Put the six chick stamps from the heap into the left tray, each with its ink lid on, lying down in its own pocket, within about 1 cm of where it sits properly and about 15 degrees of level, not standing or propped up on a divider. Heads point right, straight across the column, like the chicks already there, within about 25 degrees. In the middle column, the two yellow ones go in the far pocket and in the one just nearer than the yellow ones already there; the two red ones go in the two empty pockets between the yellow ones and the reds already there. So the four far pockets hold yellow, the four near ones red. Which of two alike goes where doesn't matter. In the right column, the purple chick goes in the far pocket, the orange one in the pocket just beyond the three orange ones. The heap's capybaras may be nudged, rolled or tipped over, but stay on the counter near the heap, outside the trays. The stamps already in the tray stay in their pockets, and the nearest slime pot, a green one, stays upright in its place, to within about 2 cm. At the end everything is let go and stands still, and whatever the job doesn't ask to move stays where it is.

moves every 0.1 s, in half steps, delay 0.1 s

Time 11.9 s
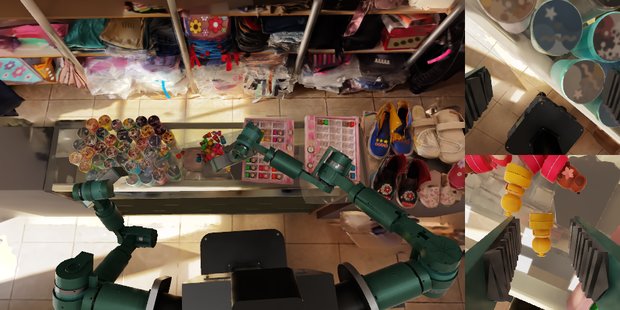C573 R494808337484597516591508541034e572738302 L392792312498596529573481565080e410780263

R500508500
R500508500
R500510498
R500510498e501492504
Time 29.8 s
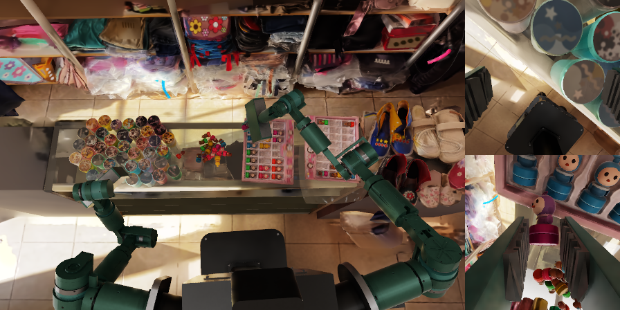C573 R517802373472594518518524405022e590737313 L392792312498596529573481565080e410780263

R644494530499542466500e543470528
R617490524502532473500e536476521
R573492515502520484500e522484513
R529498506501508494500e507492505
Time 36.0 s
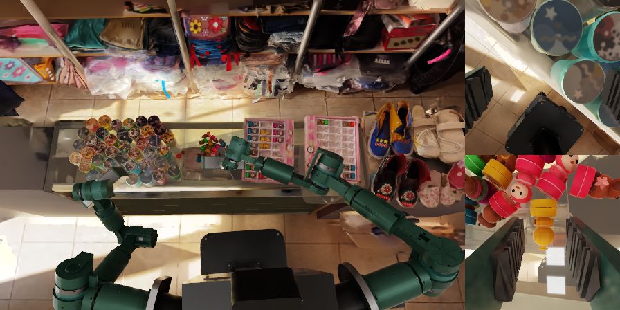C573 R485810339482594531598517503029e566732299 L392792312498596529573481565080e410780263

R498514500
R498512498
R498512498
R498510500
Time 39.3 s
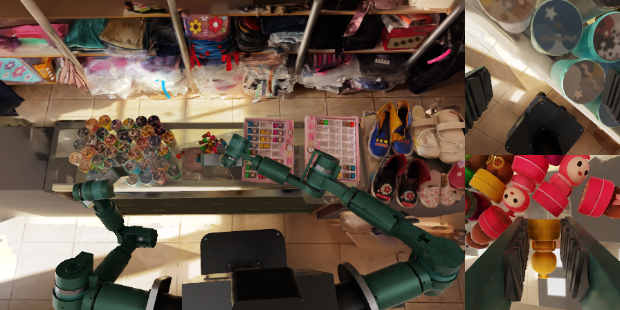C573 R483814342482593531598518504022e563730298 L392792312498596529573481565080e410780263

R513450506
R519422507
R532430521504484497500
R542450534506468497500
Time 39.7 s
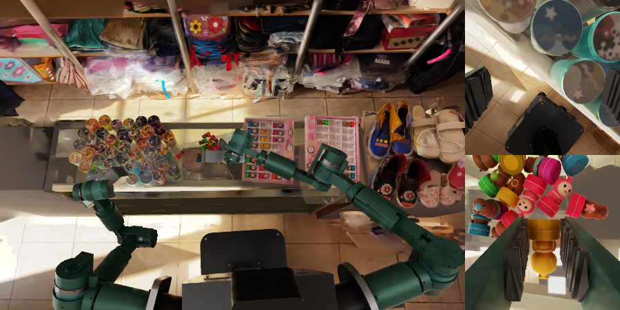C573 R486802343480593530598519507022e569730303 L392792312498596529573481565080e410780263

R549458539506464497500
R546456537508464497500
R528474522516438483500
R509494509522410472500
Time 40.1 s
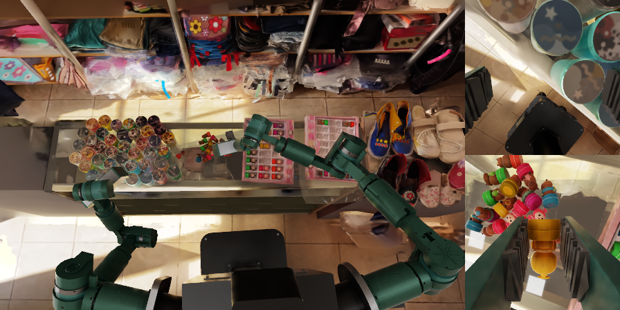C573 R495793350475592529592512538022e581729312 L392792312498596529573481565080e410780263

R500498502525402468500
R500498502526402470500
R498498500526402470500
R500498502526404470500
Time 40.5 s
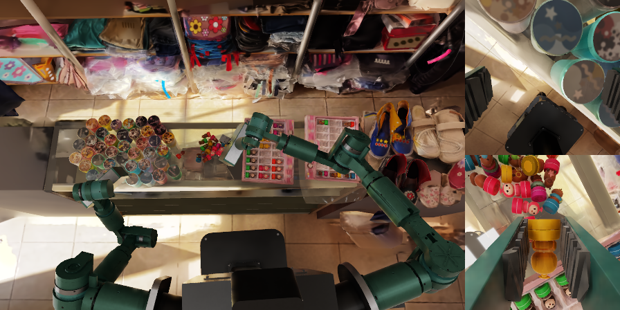C573 R495793350475593529541483590022e582724314 L392792312498596529573481565080e410780263

R500498502525402468500
R498500502525402468500
R498498500514446484500
R498498500504490497500
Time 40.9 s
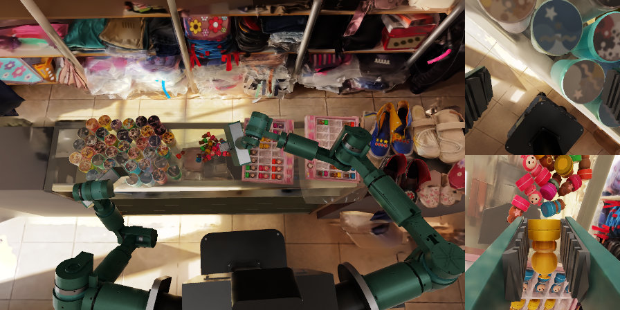C573 R496793350476593529470465589022e582720315 L392792312498596529573481565080e410780263

hold
hold
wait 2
R519512515492504501500e515506506
R567538556473518510500e554520520
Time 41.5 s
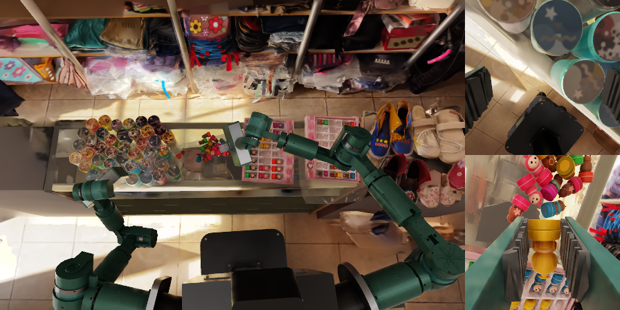C573 R496793350476593528469465588022e585721316 L392792312498596529573481565080e410780263

R625562604459534521500e598536531
R664566632456546529500e622540530
R663552626466546532500e615534521
R617528587483532523500e580522510
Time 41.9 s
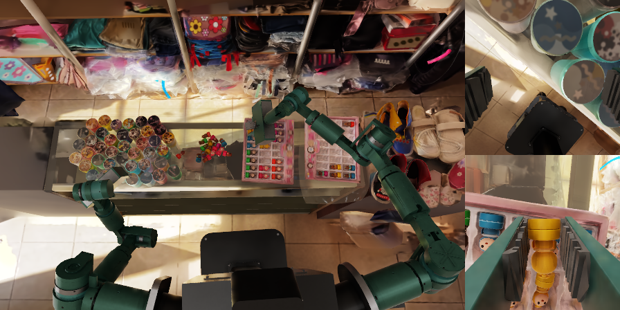C573 R522804372465593510495488599022e601726321 L392792312498596529573481565080e410780263

R550510537493514509500e533508503
R507502505
hold
hold
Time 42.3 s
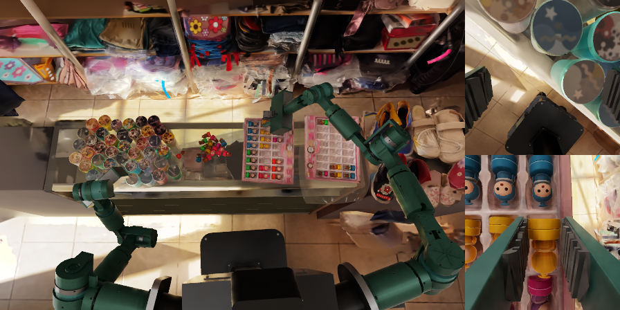C573 R533807380460591509507493600022e610729322 L392792312498596529573481565080e410780263

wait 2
R498502500e498502500
R496508499500502500500e496504499
R495508497e498504498
R498506498e498502498
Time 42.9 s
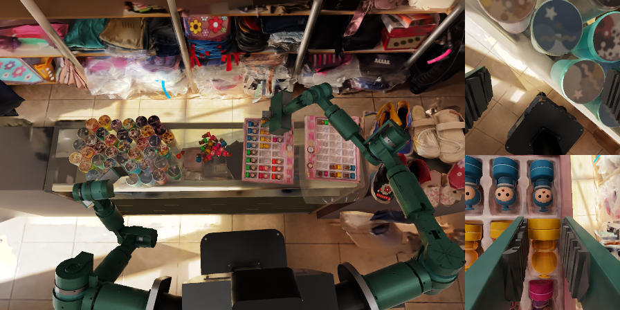C573 R532807380459591509507493600022e609729322 L392792312498596529573481565080e410780263

hold
hold
hold
hold
R502500502
R504500501
R504500501
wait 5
R502500500500500500514
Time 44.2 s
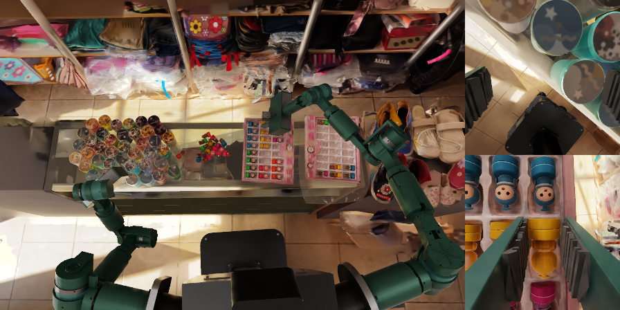C573 R532808379459591509507493600022e609729321 L392792312498596529573481565080e410780263

R500500500500500500507
hold
hold
hold
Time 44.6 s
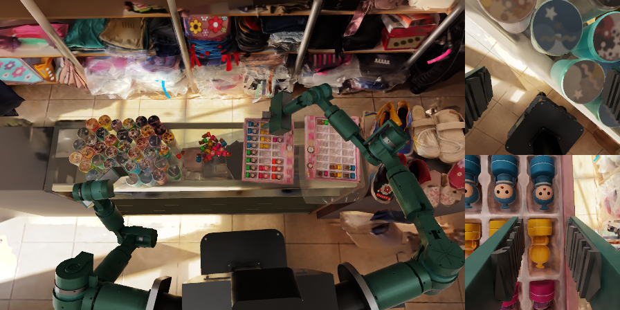C573 R532808380459591509507493599029e609729322 L392792312498596529573481565080e410780263

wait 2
R500488500
R500478500
R508446497500500500505
R515418492500500500505
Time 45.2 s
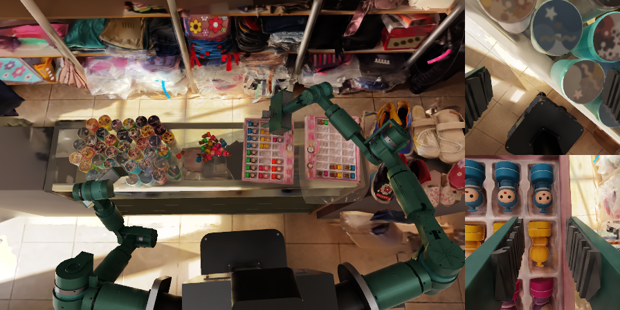C573 R532804379459591509507493600031e612728322 L392792312498596529573481565080e410780263

R543416475501502496500
R569426459502502490500
R582432453504500487500
R580430455504500487500
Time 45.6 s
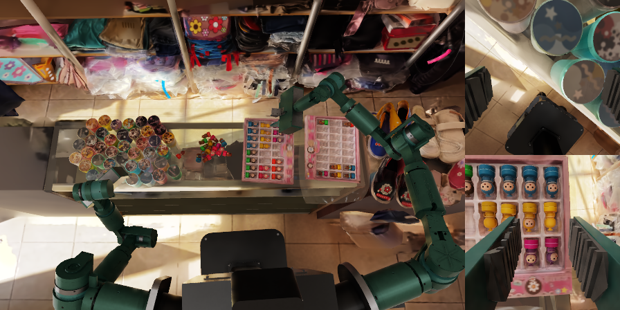C573 R542787373463592510508492599034e625722324 L392792312498596529573481565080e410780263

R549460476501500492500
R514490496
hold
hold
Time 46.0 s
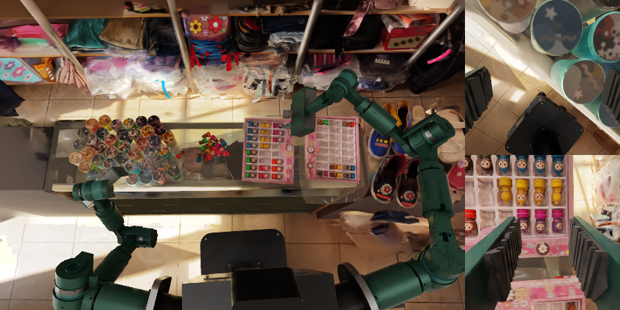C573 R550780368468594511507491599034e634717325 L392792312498596529573481565080e410780263

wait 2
R512504496502500498500e514498498
R545518487505502495500e543492493
R580536469509502491500e579484486
R607550447506500487500e598478477
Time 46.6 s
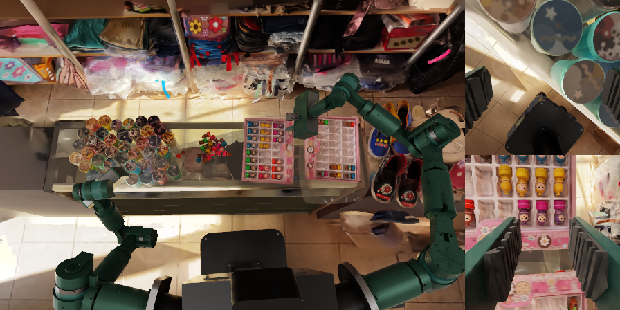C573 R556783366470594514507488599034e640716323 L392792312498596529573481565080e410780263

R614556424500500486500e599474471
R599550420496502488500e585476471
R566532441497500494500e555484477
R529512477e525492490
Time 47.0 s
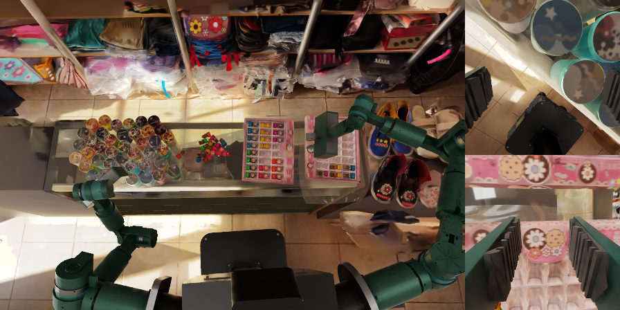C573 R576794351479597514506487599034e657712319 L392792312498596529573481565080e410780263

R508502497
hold
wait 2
L505500505500504500500e501498504
L517500520498512502500e504494510
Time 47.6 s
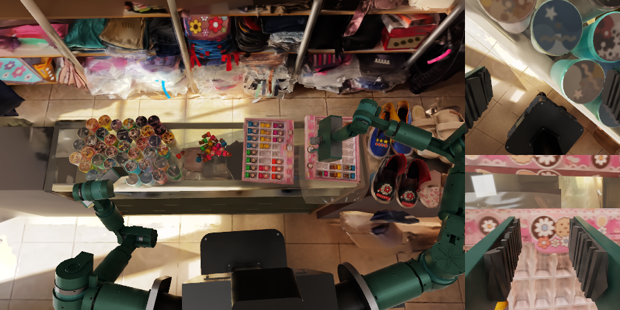C573 R579794349479597514506487599034e660711317 L392792312498596529573481565080e411780263

L534500535497522505500e507490519
L552498551495534505500e512484528
L568498562493544507500e516478538
L582498570493552509500e519474544
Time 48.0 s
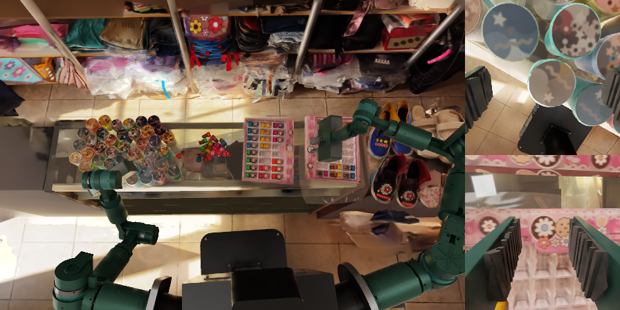C573 R579794349479597514506487599034e660711317 L401792320501597526586486550080e412778268

L592498573491556509500e521468547
L600498570490560512500e524462553
L603500565490562512500e526458553
L602502557488562514500e528454552
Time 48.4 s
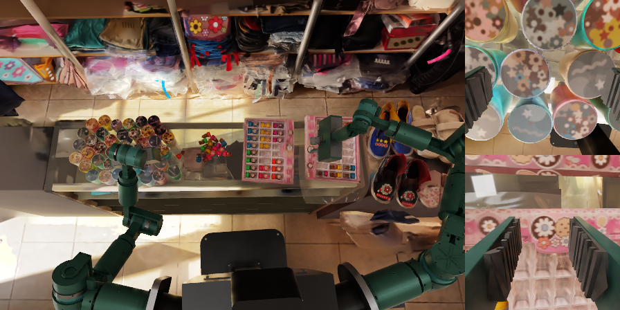C573 R579794349479597514506487599034e660711317 L421792335502598518599496510080e417771278

L597504550486560514500e528448552
L587506541486558514500e528446550
L576508533484552515500e525444547
L563508527484546515500e527442544
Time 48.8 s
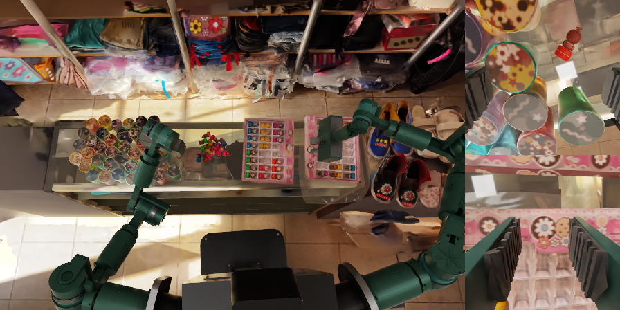C573 R579794349479597514506487599034e660711317 L440794345497600507594505466080e423760288

L546506523484540515500e526442538
L533504517486534512500e524444535
L521502515486528512500e521448529
L510502513487522510500e520452525
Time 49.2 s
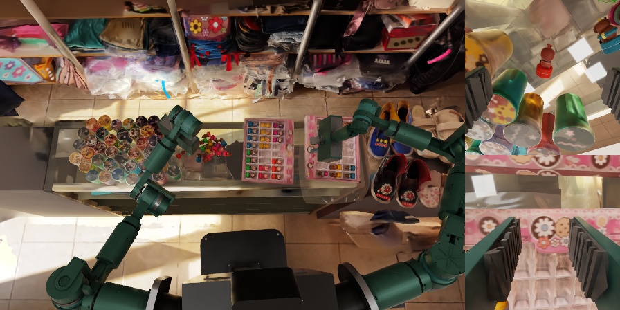C573 R579794349479597514506487599034e660711317 L449796349488599497579508440080e428749296

L504498512491516507500e515458520
L499498508493512507500e513466516
L497498509495508505500e510472511
L499498504496504503500e507482507
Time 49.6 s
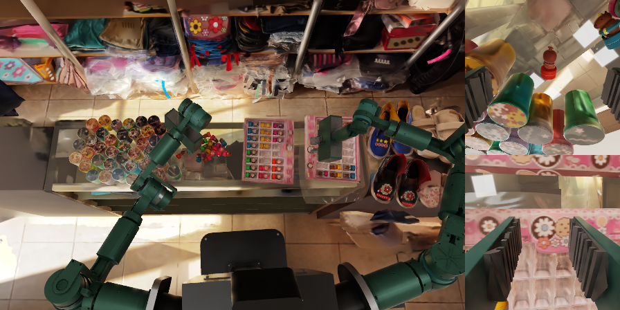C573 R579794349479597514506487599034e660711317 L450796351481598492572508431080e431741299

Le505492503
hold
hold
hold
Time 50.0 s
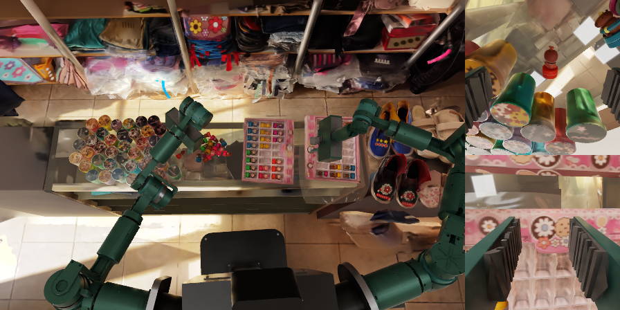C573 R579794349479597514506487599034e660711317 L450796351481598491571508430080e431739300

hold
L497508496500504500460
L496516490500506500460
L498522486498504500460
L496522486498502500471
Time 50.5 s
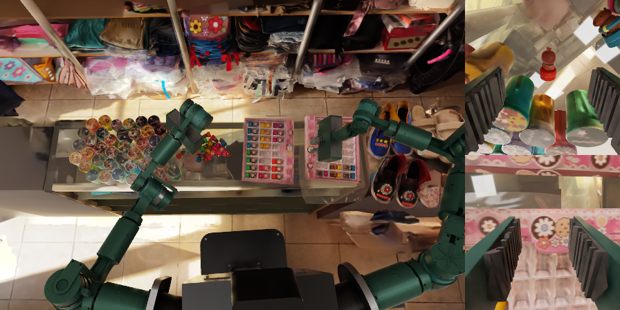C573 R579794349479597514506487599034e660711317 L450798350481598491569507428054e431741299

L496522486500500500482
L496524486500500500493
L496516490
L495514495
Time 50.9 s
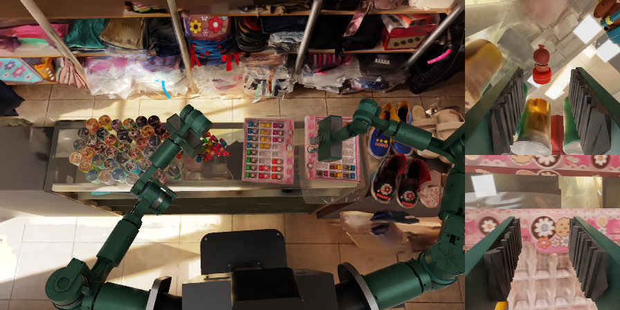C573 R579794349479597514506487599034e660711317 L449803347481598491568507427031e429745297

L494518499
L492520499e484506500
L491516497e482506501
L491516497
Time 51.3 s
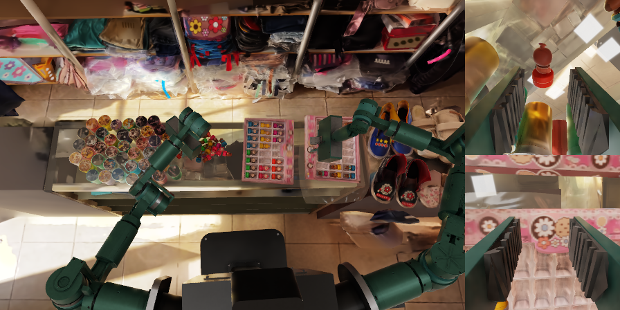C573 R579794349479597514506487599034e660711317 L448806347480598491568507427030e427747297

L494514499
L496512499
L496512499
L496510499
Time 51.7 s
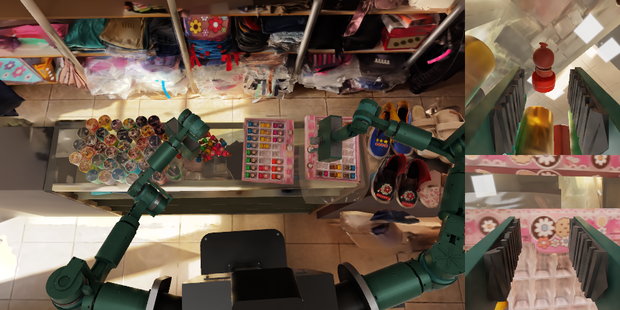C573 R579794349479597514506487599034e660711317 L447808346481598491568507427030e426748296

L496510499
L496508499
L498508498
L498508500
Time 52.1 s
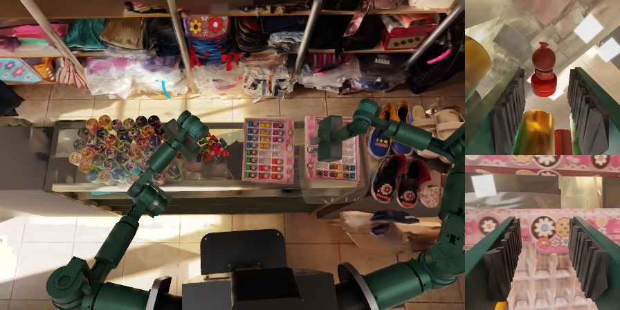C573 R579794349479597514506487599034e660711317 L446810346481598491568507427030e425749296

L496506501
L498504498
L498504498
L498506500
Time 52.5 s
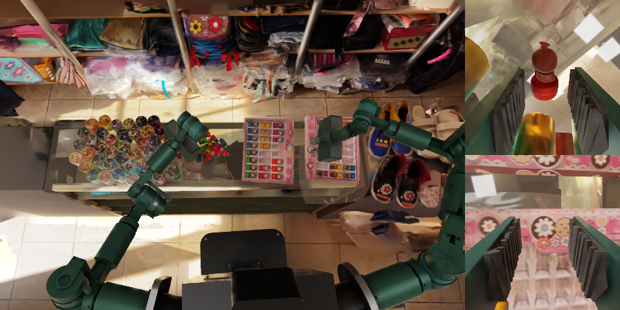C573 R579794349479597514506487599034e660711317 L446812346481598491568507427030e425750295

L498504500
L498504498e488498504
L498504498e488498504
L498504500
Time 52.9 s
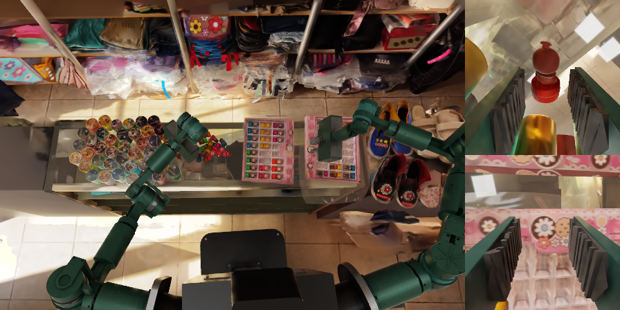C573 R579794349479597514506487599034e660711317 L445813346480598491568507427030e424750295

L500506500
L498506500
L498504498
L500504498
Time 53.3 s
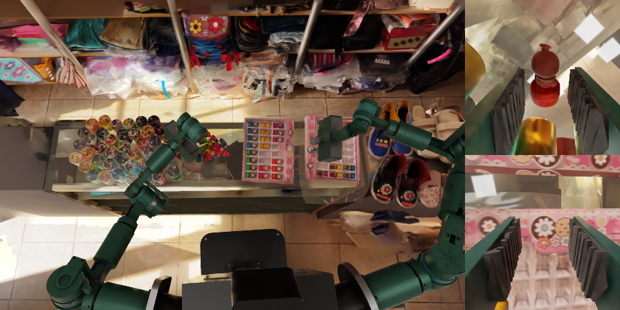C573 R579794349479597514506487599034e660711317 L445814346481598491568507427030e423750295

hold
hold
hold
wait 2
L498500500500500502487
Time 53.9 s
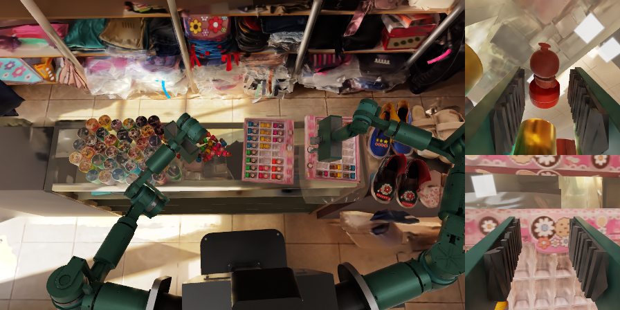C573 R579794349479597514506487599034e660711317 L445814346481598491568507427030e423751295

L500500500500500500487
L500500500500500500494
L500500500500500500495
L500500500500500500495
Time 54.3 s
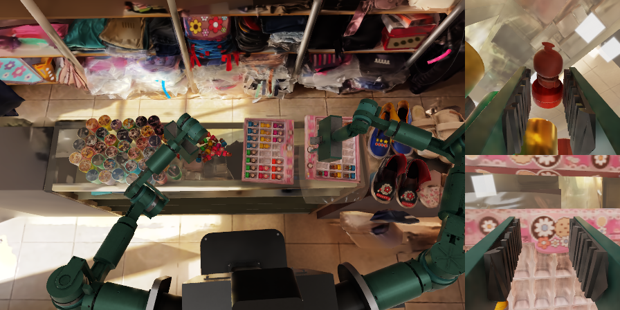C573 R579794349479597514506487599034e660711317 L445814346480598491568507427022e423750295

L500500500500500500495
L502490502500500500505
L505480503
L513456506
L519436507
L536438498500516500500
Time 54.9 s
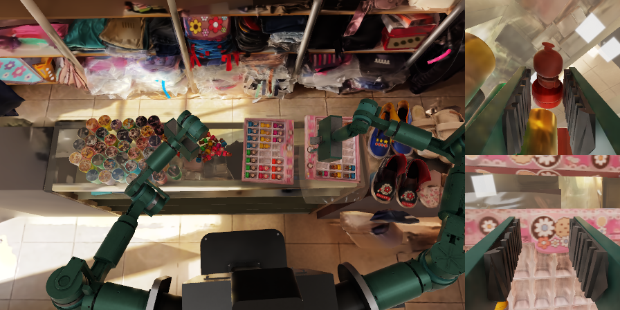C573 R579794349479597514506487599034e660711317 L446808347480598491568508427022e425748297

L549450488498532500500
L533474491500522498500
L510492498
hold
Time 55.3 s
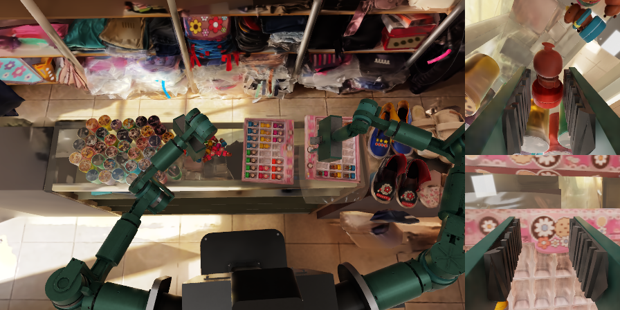C573 R579794349479597514506487599034e660711317 L454799346480598494557507418022e429744298

hold
hold
L512502498500506500500e508496501
L545504493498522498500e522488501
L586508483498540498500e540478498
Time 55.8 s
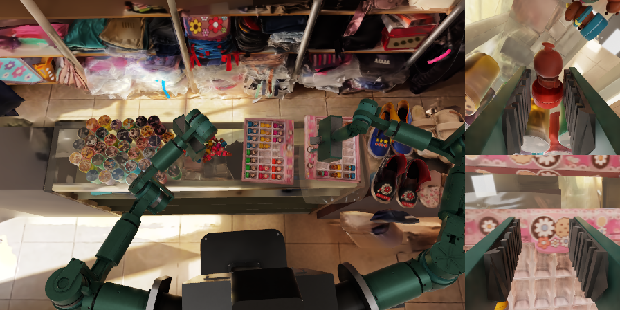C573 R579794349479597514506487599034e660711317 L455800345479598494554506416022e430744298

L615510472497554496500e554472496
L627516460495562497500e563468490
L624518452496562499500e567466486
L612518450496558501500e564466484
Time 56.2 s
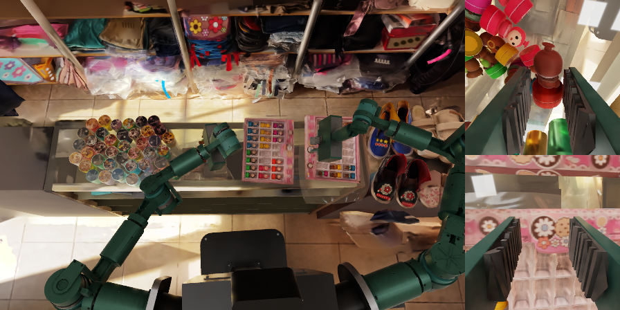C573 R579794349479597514506487599034e660711317 L479803338480598500516503401022e440738296

L592518453496550501500e556470483
L567514463498536500500e542478485
L537510480500520500500e525488490
L513504494500508500500e512494496
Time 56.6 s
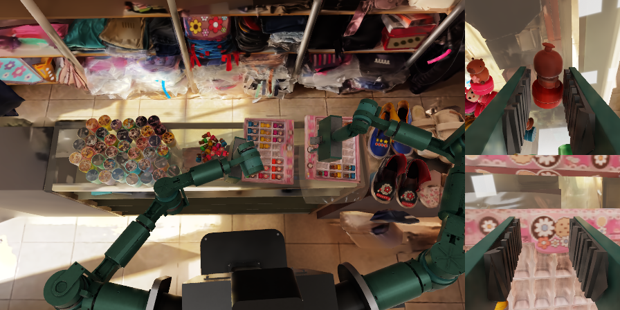C573 R579794349479597514506487599034e660711317 L496806329480598504484501401022e451733293

L502500498
hold
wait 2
L500514500e505504495
L500542500e510516486
